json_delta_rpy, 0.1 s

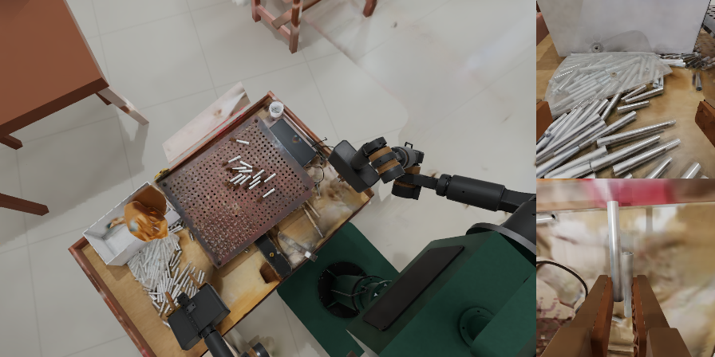R 367 -146 63, 3 3 -100, -100 1 -3, 8. L 436 428 76, 93 1 -36, 0 -100 -3, 72. Camera 316 202 1016, 20 -17 -96, -65 -76 0

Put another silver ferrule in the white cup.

{"right": {"position": {"x": 17.9, "y": -1.9, "z": 5.9}, "rotation": {"roll": 1.6, "pitch": -1.7, "yaw": -7.9}, "grip": 0.05}}
